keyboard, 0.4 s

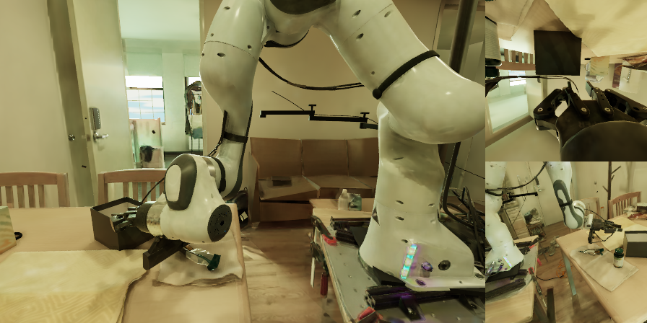R -320 282 575, -82 21 53, -54 1 -84, 41. Camera 415, 0 22 98, 100 -1 0

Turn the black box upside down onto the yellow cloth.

> a9 f1 w4 k1 l1
